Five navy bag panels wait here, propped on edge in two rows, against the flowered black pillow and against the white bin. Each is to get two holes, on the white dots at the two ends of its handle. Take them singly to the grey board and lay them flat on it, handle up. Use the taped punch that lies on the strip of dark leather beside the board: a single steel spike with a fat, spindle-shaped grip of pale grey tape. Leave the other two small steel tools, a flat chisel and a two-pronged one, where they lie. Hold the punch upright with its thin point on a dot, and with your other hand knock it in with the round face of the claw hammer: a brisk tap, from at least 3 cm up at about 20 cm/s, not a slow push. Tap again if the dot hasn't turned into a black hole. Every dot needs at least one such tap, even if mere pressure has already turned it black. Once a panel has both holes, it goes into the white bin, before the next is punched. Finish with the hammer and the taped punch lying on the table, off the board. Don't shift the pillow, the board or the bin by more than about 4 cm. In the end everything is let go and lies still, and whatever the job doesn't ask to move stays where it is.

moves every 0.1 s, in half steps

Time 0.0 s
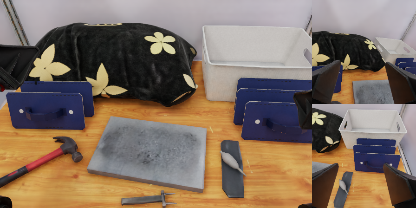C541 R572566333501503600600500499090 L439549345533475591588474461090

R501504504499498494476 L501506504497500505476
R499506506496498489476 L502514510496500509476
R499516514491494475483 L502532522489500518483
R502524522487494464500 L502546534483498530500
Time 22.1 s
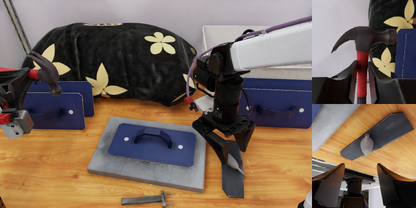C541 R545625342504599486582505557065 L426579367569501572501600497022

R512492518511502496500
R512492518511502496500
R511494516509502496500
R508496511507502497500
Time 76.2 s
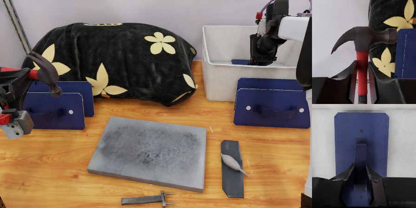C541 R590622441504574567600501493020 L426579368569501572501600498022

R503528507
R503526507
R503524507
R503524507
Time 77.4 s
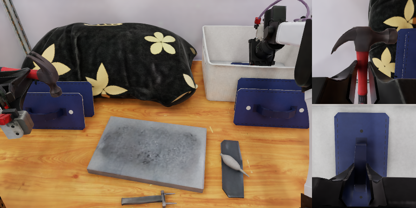C541 R590626442505574567600501492020 L426579368569501572501600498022

R500508500
hold
hold
hold
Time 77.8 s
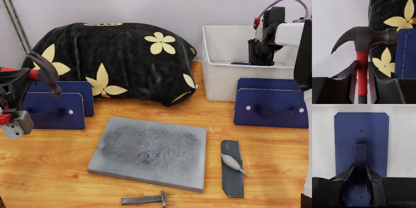C541 R590627442506574567600500492020 L426579368569501572501600498022

hold
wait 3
R500502498498500500540
R500502498498500500540
R500502498498500500540
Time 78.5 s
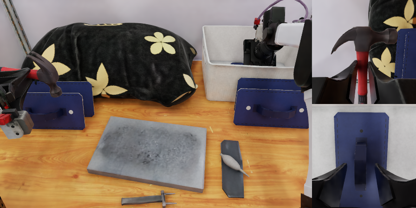C541 R590627442506574567600500492058 L426579368569501572501600498022

R500502498498500500510
R500502498498500500506
hold
hold
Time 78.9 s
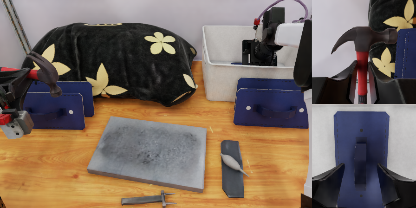C541 R590628442506574567600500492065 L426579368569501572501600498022

hold
R500496500
R499480496
R501464492
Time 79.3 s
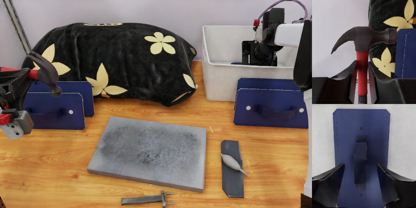C541 R590628441506575566600500492065 L426579368569501572501600498022

R498428478
R498390466
R497346454
R498350466510500498500
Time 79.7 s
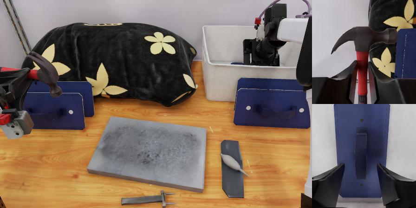C541 R590625437505578562600500492065 L426579368569501572501600498022

R499336462512500498500
R499356451511498496500
R498366437507494493500
R500378425510490488500
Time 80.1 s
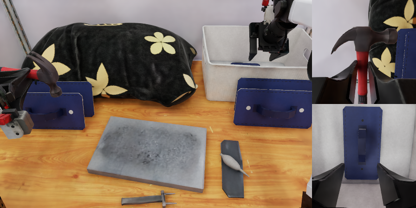C541 R589606431506576565600499493065 L426579368569501572501600498022

R501392416511486484500
R504412410513484481500
R505420416515482481500
R506424426518480478500
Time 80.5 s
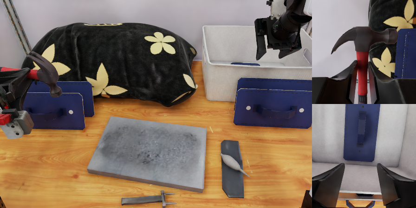C541 R588597416506576565600492500065 L426579368569501572501600498022

R508420431522480478500
R507430438526476475500
R507440442527472471500
R508460446528466466500
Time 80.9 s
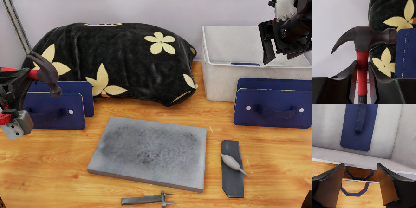C541 R588593404506572569598481511065 L426579368569501572501600498022

R511472451530464462500
R510480455531460462500
R511478459535460461500
R509474462537458460500
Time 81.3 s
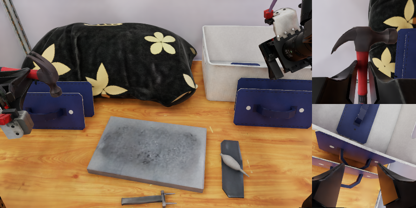C541 R588597393504567574590465527065 L426579368569501572501600498022

R510472464537458459500
R508472464537456459500
R506474464537456459500
R503480461535456459500
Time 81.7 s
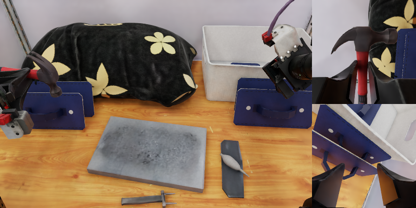C541 R589599384501560580576448538065 L426579368569501572501600498022

R501480459535454459500
R499480460535454457500
R498482458535454457500
R494486458533452457500
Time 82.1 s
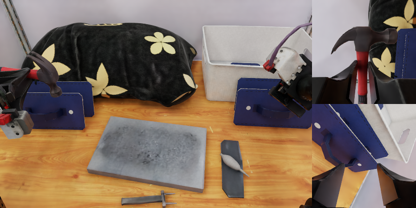C541 R590602375495552585558432545065 L426579368569501572501600498022

R492488457531452458500
R491496461531452458500
R487504462529452458500
R485524476527454460500
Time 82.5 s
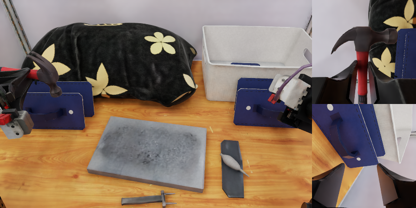C541 R592605367488546588536420547065 L426579368569501572501600498022

R482532489526456465500
R482524501523464471500
R485516507522468476500
R490504510523474480500
